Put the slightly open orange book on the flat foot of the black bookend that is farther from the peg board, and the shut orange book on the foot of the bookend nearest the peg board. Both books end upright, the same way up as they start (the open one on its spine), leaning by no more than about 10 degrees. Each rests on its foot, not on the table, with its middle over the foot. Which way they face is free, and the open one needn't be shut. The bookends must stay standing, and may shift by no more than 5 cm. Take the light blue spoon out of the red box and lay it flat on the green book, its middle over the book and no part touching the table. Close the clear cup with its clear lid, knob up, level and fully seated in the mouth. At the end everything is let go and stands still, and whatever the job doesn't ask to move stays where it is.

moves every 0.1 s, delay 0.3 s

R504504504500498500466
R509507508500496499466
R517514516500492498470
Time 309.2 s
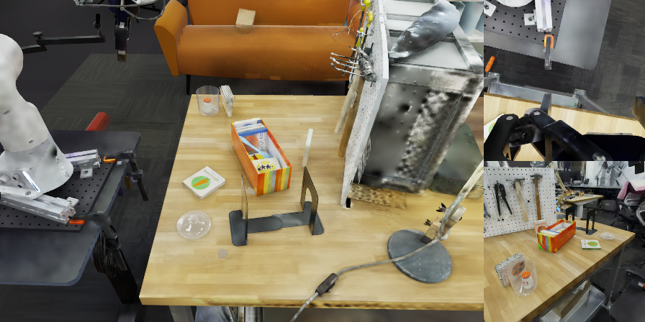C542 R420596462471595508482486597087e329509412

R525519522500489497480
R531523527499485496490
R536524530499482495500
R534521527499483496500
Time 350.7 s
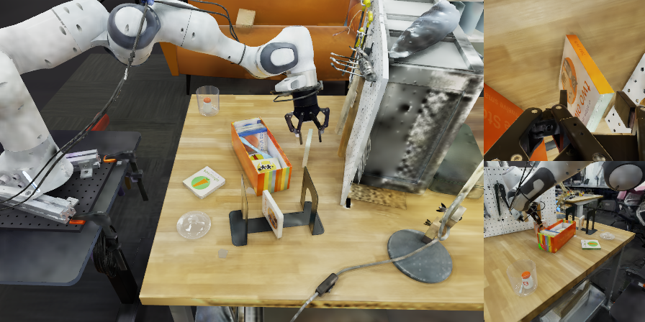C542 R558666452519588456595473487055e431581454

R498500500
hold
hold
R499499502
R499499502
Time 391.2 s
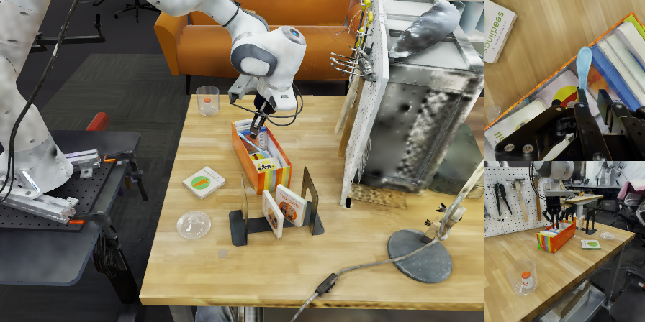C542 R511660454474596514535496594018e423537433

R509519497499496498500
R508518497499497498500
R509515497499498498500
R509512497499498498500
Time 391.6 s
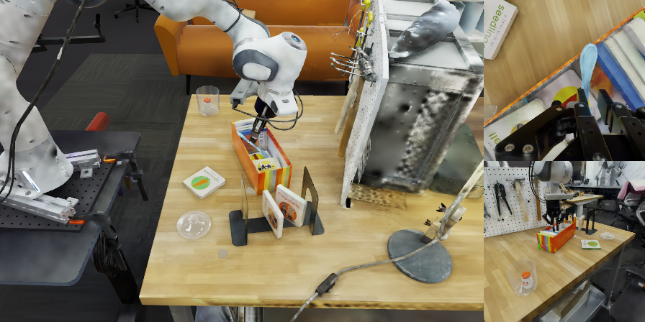C542 R511663454473595513532496595018e425540433

R510510497499498498500
R510509497499498498500
R510509497499498498500
R509510497499498498500
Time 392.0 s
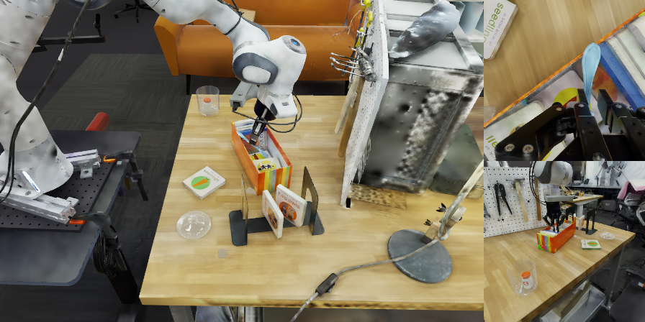C542 R511665454473595513532497595018e426541433

R508509497
R505507498
R503504499
hold
hold
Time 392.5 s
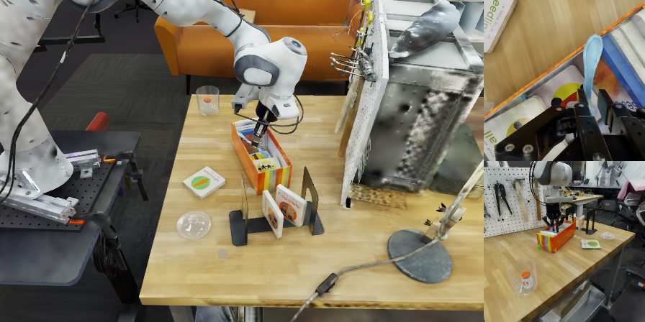C542 R513667454474596512530497595018e427542433

R500498500
R499498500
R498498500
R498499500
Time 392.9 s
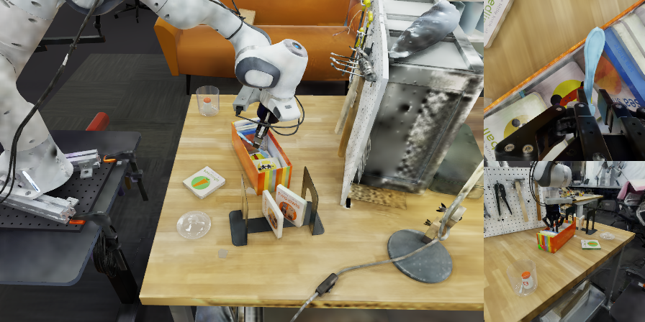C542 R514668454475596511530497595018e427543433

R498499500
R498499500
R498499500
R498499500
R498499500
R498499500
R498499500
R498499500
R498499500
R498499500
R495500500
R493502499
R491503499
R492504500
R494505501
R496505501
R497506501
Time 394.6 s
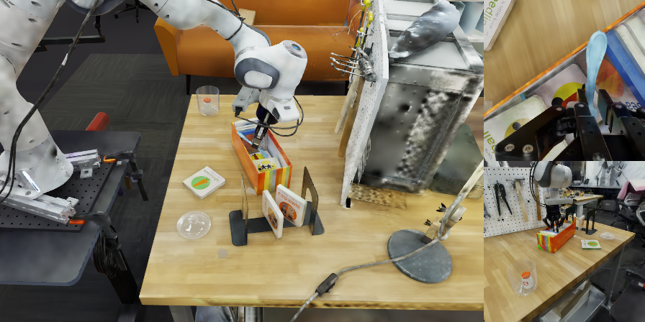C542 R513669453474596511530497595018e427543433

R498507501
R498508502
R499507502
R500505501
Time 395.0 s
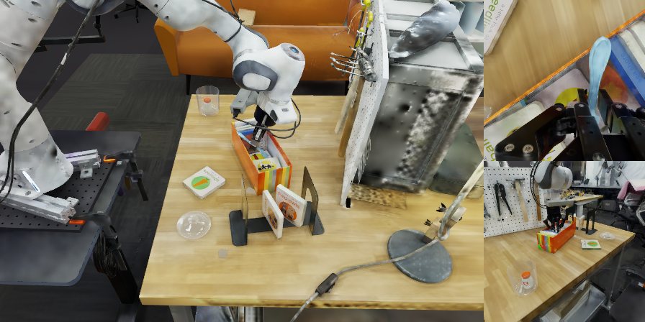C542 R511670453473596511530497595018e427543433

R501504501
R502503501
R502502501
R502502501
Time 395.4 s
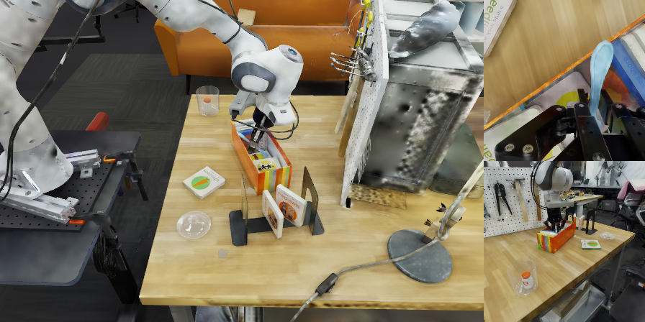C542 R510672454473596511530497595018e427543433

R502502501
hold
hold
hold
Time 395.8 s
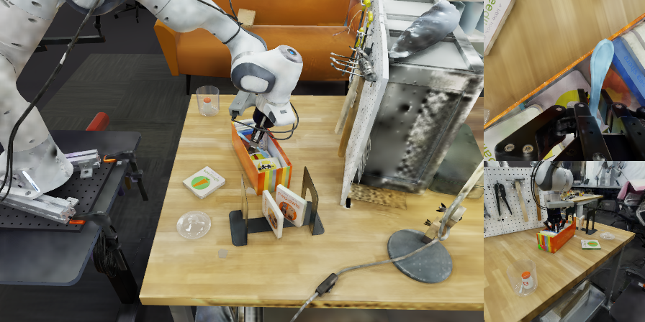C542 R511672454474596511530497595018e427543433

hold
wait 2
R500500500500500500481
R500500500500500500481
R500500500500500500486
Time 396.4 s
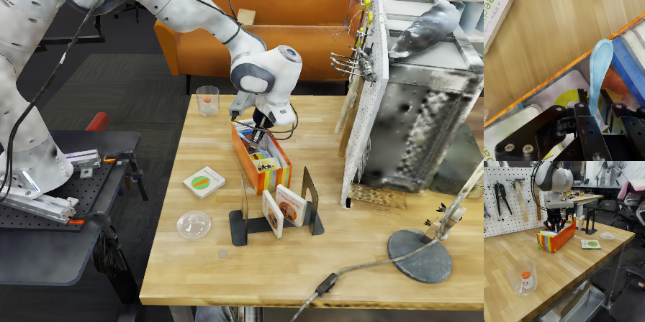C542 R511672454474596511530497595018e427543433

R500500500500500500489
R500500500500500500489
R500500500500500500489
hold
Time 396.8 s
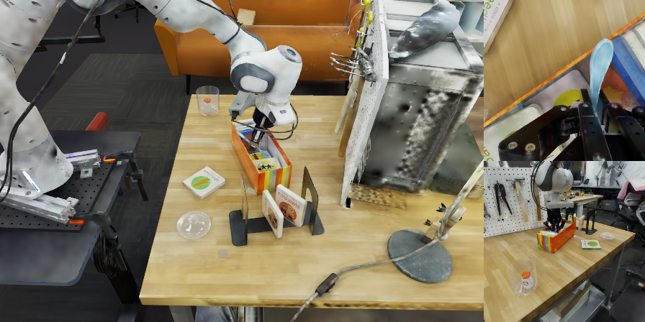C542 R511672454474596511530497595011e427543433

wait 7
R500497500
R500494500
R500493500
R500490500
R499487500
R499486499
R498484499
R497484498
R496485498
